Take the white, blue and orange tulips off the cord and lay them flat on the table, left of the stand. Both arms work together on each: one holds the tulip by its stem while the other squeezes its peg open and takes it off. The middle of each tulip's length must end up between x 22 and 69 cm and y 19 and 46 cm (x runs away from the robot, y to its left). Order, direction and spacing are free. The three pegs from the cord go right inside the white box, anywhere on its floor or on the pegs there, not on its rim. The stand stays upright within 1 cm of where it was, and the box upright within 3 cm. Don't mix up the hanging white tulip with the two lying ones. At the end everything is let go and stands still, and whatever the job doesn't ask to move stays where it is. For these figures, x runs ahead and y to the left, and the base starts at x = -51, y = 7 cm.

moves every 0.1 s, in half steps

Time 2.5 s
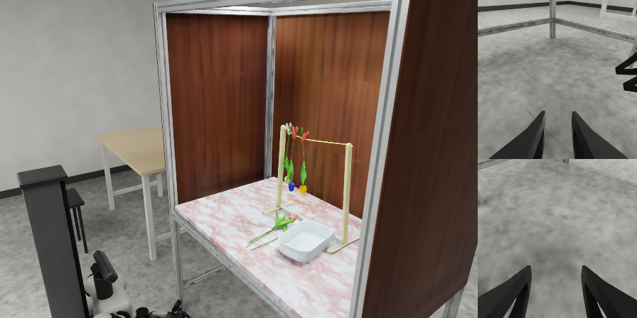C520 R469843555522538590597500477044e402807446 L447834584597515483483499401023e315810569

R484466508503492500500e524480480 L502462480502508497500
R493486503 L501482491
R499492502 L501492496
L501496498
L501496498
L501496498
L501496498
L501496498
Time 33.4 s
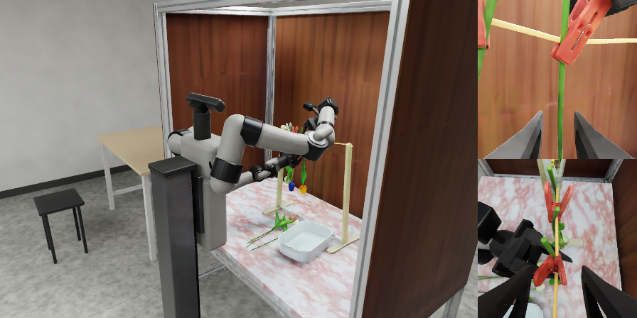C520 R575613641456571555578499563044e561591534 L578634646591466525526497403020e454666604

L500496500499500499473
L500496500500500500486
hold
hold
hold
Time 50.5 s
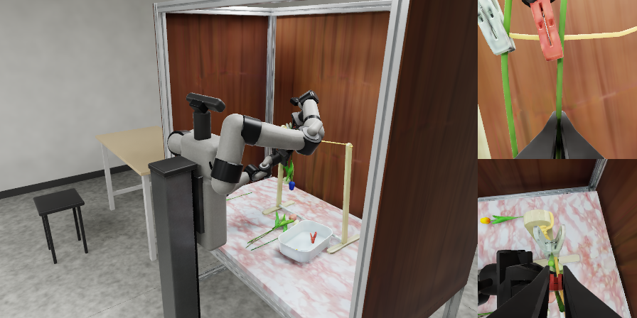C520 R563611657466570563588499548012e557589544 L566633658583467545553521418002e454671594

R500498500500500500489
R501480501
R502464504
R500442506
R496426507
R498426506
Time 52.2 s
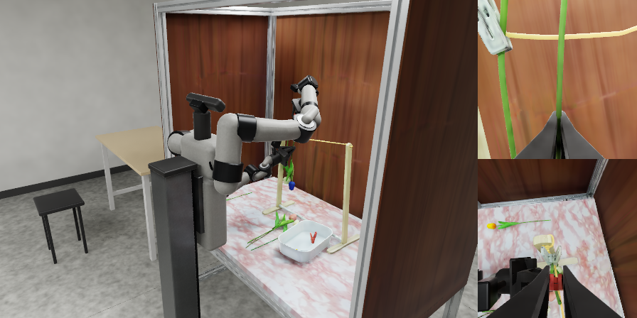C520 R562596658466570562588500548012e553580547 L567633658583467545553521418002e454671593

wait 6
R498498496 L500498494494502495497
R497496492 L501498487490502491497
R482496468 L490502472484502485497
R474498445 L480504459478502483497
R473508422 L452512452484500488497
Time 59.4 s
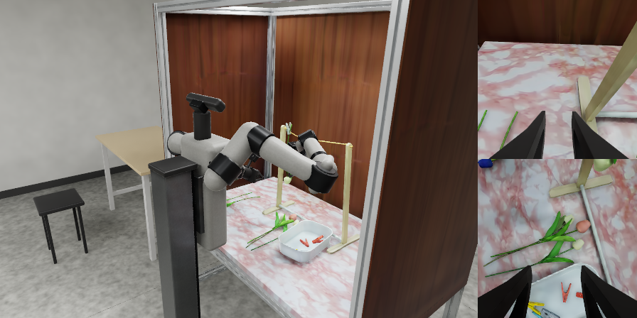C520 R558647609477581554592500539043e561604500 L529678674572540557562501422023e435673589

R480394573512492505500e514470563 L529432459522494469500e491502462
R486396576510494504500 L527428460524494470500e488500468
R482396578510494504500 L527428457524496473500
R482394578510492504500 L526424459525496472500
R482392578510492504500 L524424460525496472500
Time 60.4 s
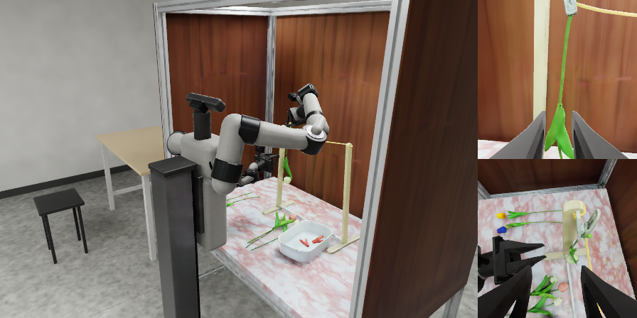C520 R559602647464571560586501550043e559586536 L546640653573477565567500425023e442675577

R518450558501488499500 L524428497512490487500e552494495
R513466543501490499500 L517444499509492490500e543494493
R511472533501494499500 L513458501505494491500
R504480522 L509472502504496496500
R504484517 L506480500503496497500
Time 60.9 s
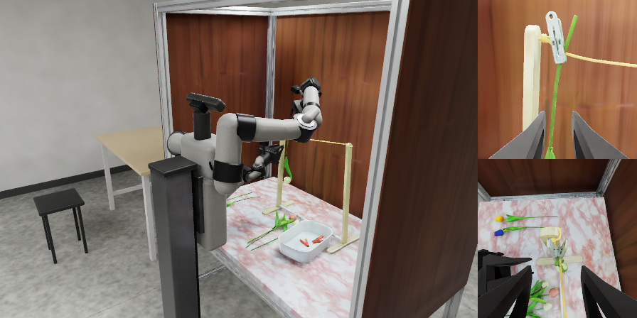C520 R562597656460571558583501555043e553579547 L550629653568468566570500429023e450674577

R501486508 L501488501
R500488503 L501496501
R499490501
R500492500 L499498504
R500492500 L499498504
R500492500 L497498503
R501494501 L499496501
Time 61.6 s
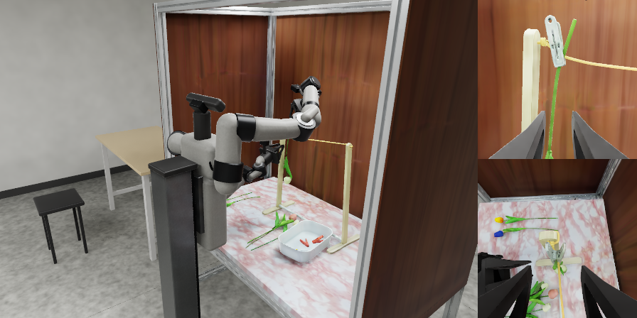C520 R562596656460571558583501555043e552579548 L550628653567467567570500429023e450674577

R501494501 L499496501
R500494500
R500496500
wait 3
R497504503 L505498507501500501500
R495510506 L509498514503500503500
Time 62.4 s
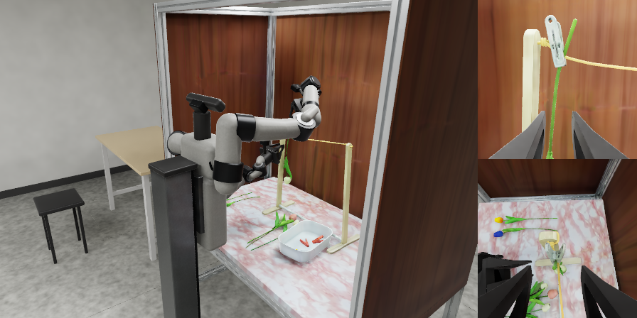C520 R562596656461571558583501555043e552579548 L550629654567467567571500430023e451674578

R488526513500504500500 L520500529506498505500
R481540521500506500500 L529500539510498506500
R477546523499506501500 L535498542509500505500e546488511
R477546523499506501500 L535494536e546486509
R480534520 L533494526
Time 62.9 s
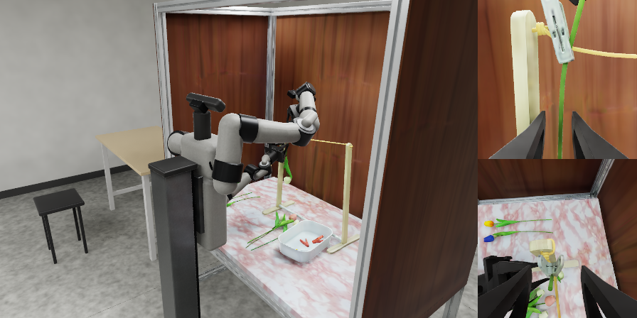C520 R559604662465571561586499551043e553584550 L557630663567466566572507431023e459672582

R481528518 L530494524
R487518512 L523496513e526490504
R492512509 L516494506e524492491
R499508504 L507496501
R501506501
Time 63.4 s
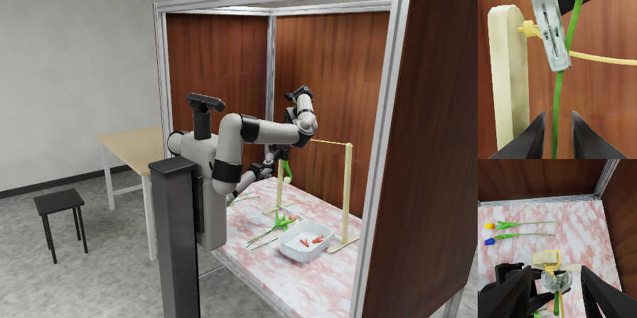C520 R556607664464570561586500552043e552586552 L561628665567465566572506431023e465670583

R501504501
R500504500
R500504500
hold
hold
hold
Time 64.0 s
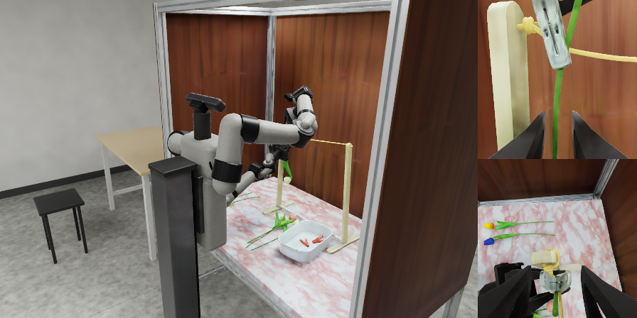C520 R557607664464571561586500551043e552586552 L561629665567465566572507430023e465670583

hold
hold
L500498500500500500477
L500498500500500500477
L500498500500500500489
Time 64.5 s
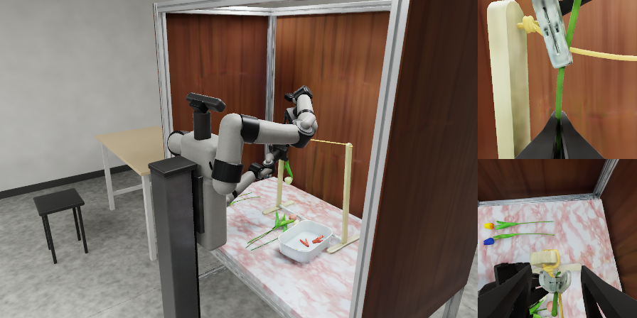C520 R557607664464571561586500551043e552586552 L561629665567465566572507430002e465670583

hold
hold
hold
R500498500500500500460
R500498500500500500460
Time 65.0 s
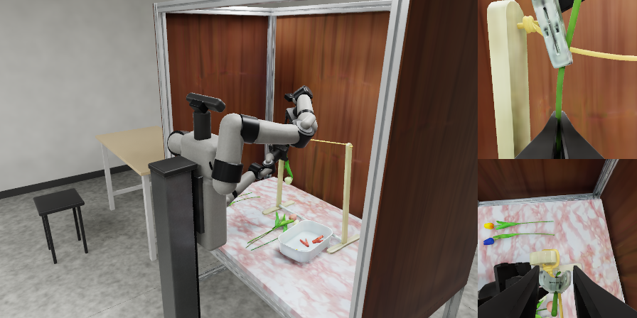C520 R557607664464571561586500551020e552586552 L561629665567466566572507430002e465670583

R500498500500500500470
R501498499500500500489
R501498499500500500489 L500496500
R503498500500500500489 L500496500
R503484500 L500496500
R501468501 L500496500
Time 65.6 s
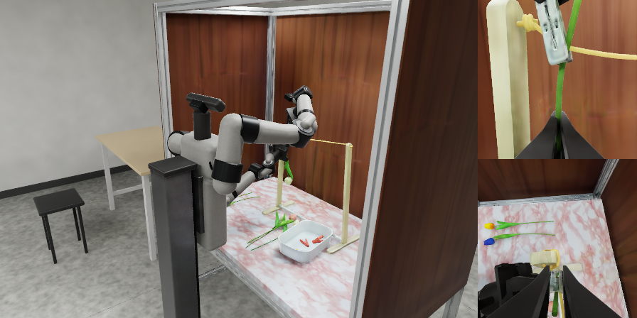C520 R557607664464571561586500551011e552585553 L561629665567466566572507430002e464670583

R502444504 L500496500
R499424504 L500496500
R496420504
R495432503 L500496500
R495462503
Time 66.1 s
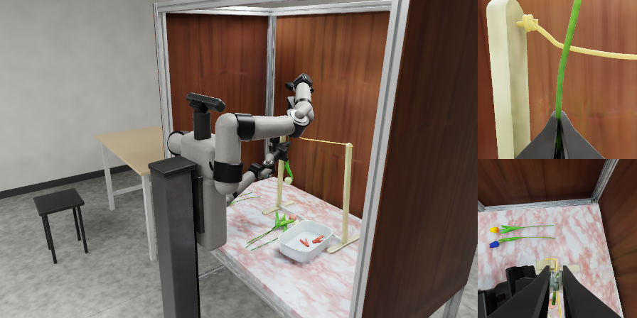C520 R557594665464571561586500551011e548577555 L561629665567466566572507430002e464670583

R496482502
R497490500 L500496500
R500492500
R500490500
R500492500
R500492500
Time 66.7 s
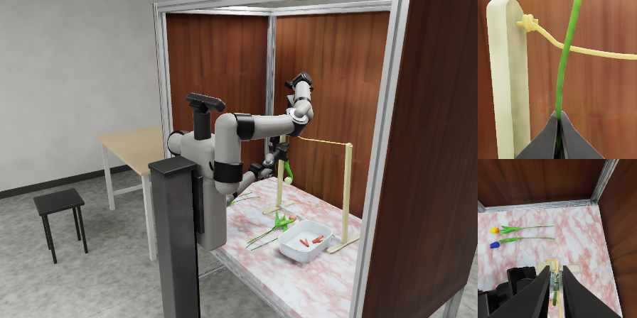C520 R557593665464571561586500551011e547577555 L561629665567466566572507430002e464670583

R500494500
R500496500
R500496500
hold
R500496500
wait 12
Re499496501 Le494498510
R495496493 L501496499
R495498493e505500494 L501496499e496498507
R495498490 L501498496496500499498e505496491
R502500491e508500491 L501498496e497498503
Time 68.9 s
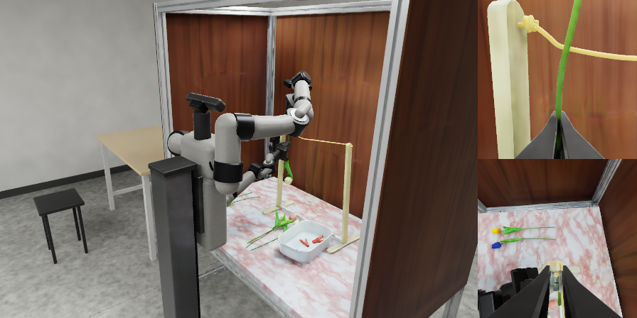C520 R555591664464571561585499552011e548577554 L562629665567466566572506431002e464670583

R502500494e504498496 Le488498516
R488504465 L493500486493500496498
R487504467e525510466 L496496486496502496498e486500507
R487506451 L491498476491502492498
R486520426 L462510464491506495498
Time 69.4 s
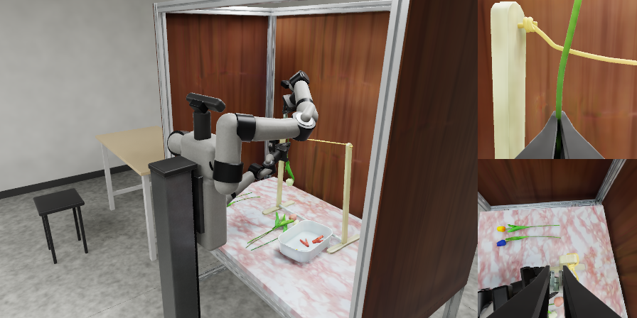C520 R550592656463571561585499552011e553580546 L560629661566466567571499429002e460671583

R474528400 L438512443491514495498
R494550401496504499490 L425538458490518505498
R510566404493508499490 L425556473489518512498
R516582413492508501490 L431570511488512519498
R518588417491508498490 L443580537483508525498e453502480
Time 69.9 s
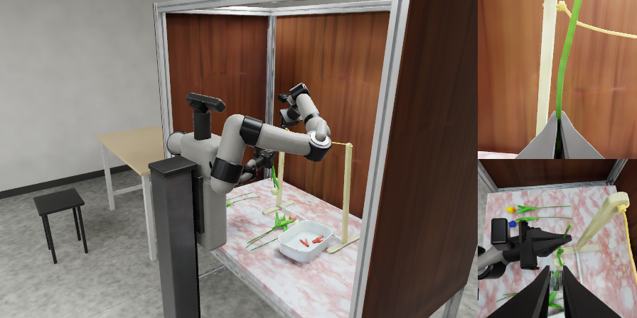C520 R547605633466573559586499551011e562590526 L543640657576478561562498421002e443675575

R519592418490508496490 L447586554480504528498e470500492
R516588418490508496490 L447578554482504527498
R516588418491508498490 L456576549482506529498
R516588418490508499490 L463570542479506530498
R516590418490508499490 L476554527479504530498
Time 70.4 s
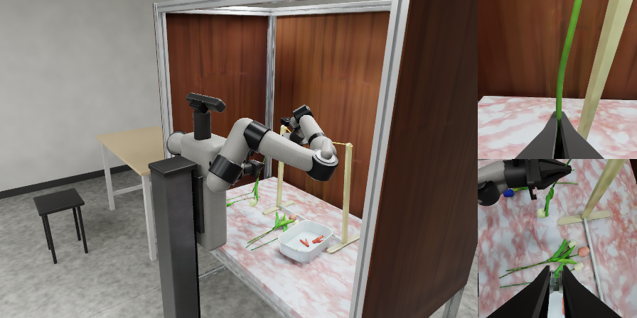C520 R550627614472579555589500545011e563598506 L531663670580511559560500420002e438675576

R514588418491508498490e480486411 L487540518481504531498
R514590421490506496490e475474416 L496532510481506531498
R518592420487508497490 L492534515481504531498
R526598432488510495490 L494534513481504531498
R530608439486510495490 L492538515479504532498e500484569
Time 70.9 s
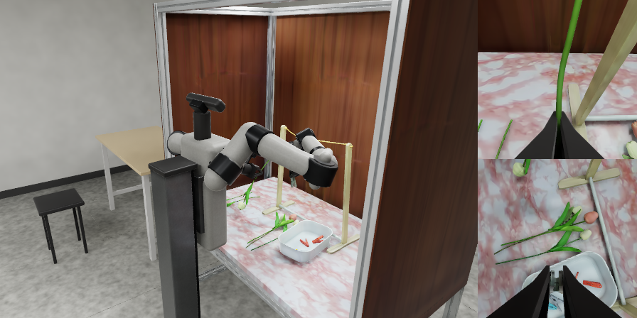C520 R555650596478584550592500540011e558597490 L529675673574544551557499418002e439674587

R531612444486510495490e487498478 L491544516479504532498e502480574
R532608448487510497490e491498486 L490542518481504534498
R542604449487510494490 L490546518481502534498
R544598453488510492490 L491550516479504532498
R526610456487510497490 L488572516478502534498
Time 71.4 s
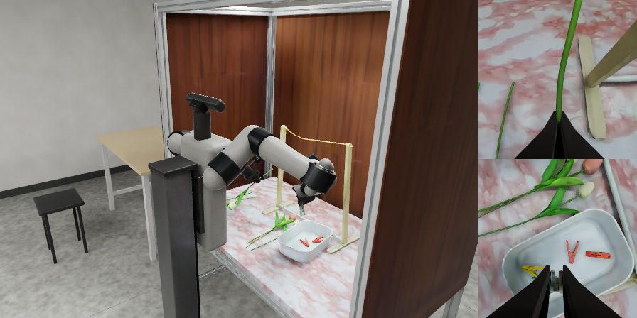C520 R564677584486590541595499533011e556601487 L526690677558572538555499417002e442669603

R518616462489508498490 L484588521479500535498
R506606484493504499490e503546518 L484594521479498532498
R494602498e503550524 L482590524481498531498
R493582505499500499490 L483574522485498526498
R499566507 L487560518489500522498
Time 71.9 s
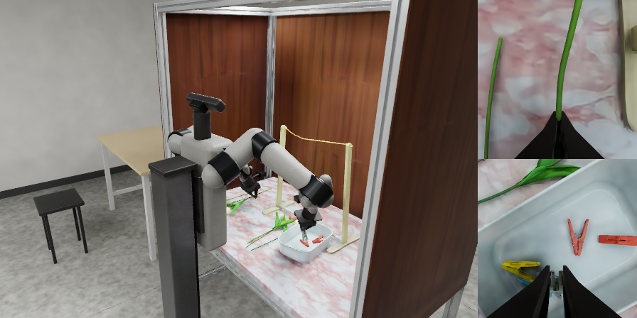C520 R567702581489593536596499529011e556613490 L522714681536590523557499418002e448663613

R495556503499502501490 L491544516491500516498
R491550498 L492534515494500513498
R493534499 L497520513496498510498
R494524500 L501512508498500506498
R496516499 L502506507
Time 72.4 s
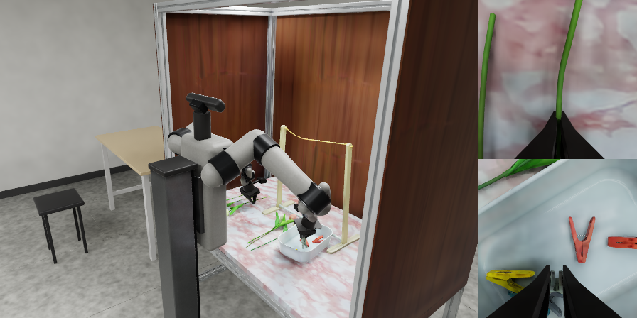C520 R567711581489593536596500528011e556619493 L520722683527594518558499418002e453659617

R494510500 L500504506500500503498
R494504500 L499500504
R494502500 L500496503e496490510
R496502499 L499494504e494490510
R496502499 L498494506
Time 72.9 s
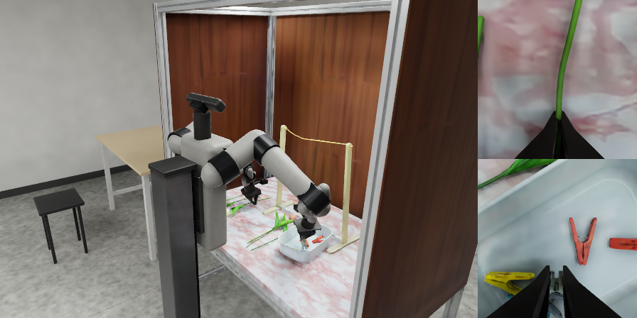C520 R567712581489593536596500528011e556620493 L521723682527595517557499418002e454658618

R496502499 L493496507
L496496504
L497496503
L499496501
hold
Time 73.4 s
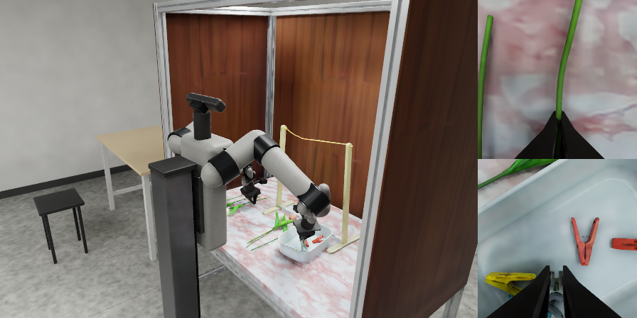C520 R566712581489593536596500528011e555620493 L520723683526595518558500418002e453658619

hold
hold
R500496500499500499534 L500498500500500500522
R500496500499500499534 L500498500500500500522
R500496500500500500527 L500498500500500500516
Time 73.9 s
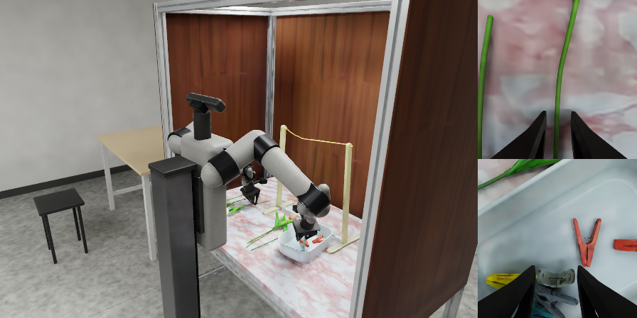C520 R566713581489593536596500529040e555621493 L520723683526595518558500418022e453658619

R501496499500500500507
R503496500
R501496499
hold
R500490500 L500490500501500499500
R500484500 L500484500501500496500
R500452500 L503450500509500487500
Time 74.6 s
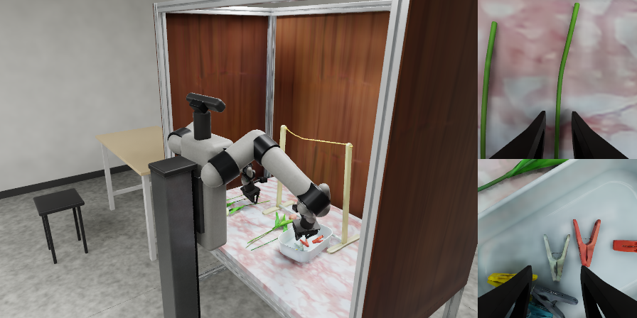C520 R565711581489593536596500529043e556619492 L521720683529593520557500418022e452659618

R501424499 L499424499513500479500
R503398497 L492408491517500475522
R502390491 L489402485518500473522
R498390485 L489404477520500472513
R489394479 L489408474520500472500
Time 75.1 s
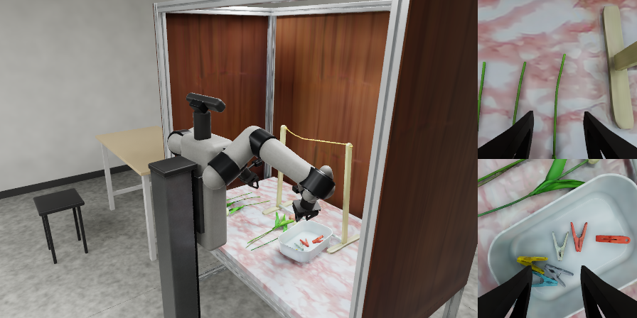C520 R564687580488593536596500529043e556604488 L520695682551579535557500418044e441665610

R489422477 L489436477513500479500
R495446482 L493456483508500485500
R498474487 L497478492504500493500e484500494
R500490494 L501490496e490496502
R500496500
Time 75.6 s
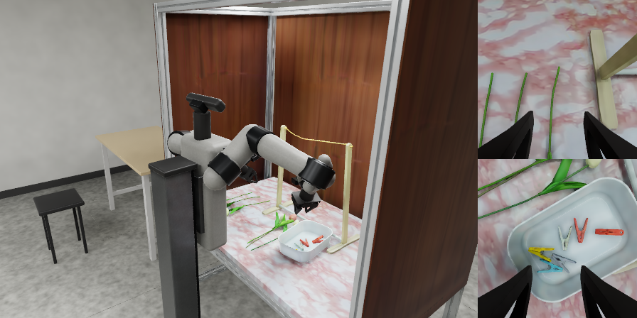C520 R562678577489593536596500529043e554596485 L520687679558572539557499418044e436667606

R500496500 L499496499
R499496499 L497496500
R499496499 L497496500
R500496500
R500496500
R500496500
L500496500
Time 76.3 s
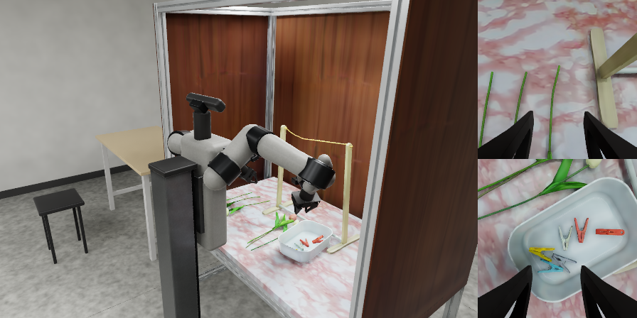C520 R562678577489593536596500529043e554596485 L519688679557572539557499418044e436667606

L500496500
L500496500
hold
hold
hold
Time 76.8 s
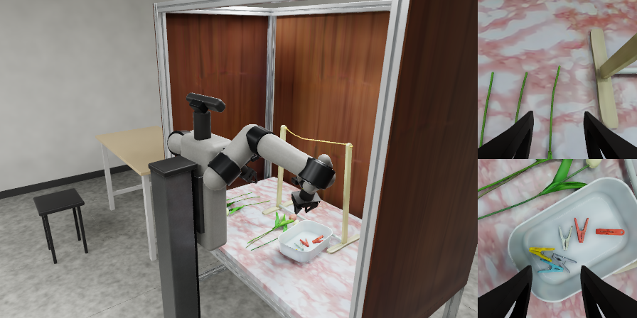C520 R562678577489593536596500529043e554596485 L519687679557572539557499418044e436667606

hold
hold
hold
hold
hold
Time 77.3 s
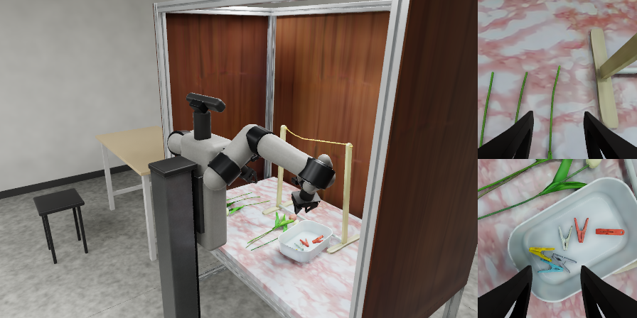C520 R562678577489593536596500529043e554596485 L519687679557572539557499418044e436667606

hold
hold
hold
hold
hold
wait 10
done
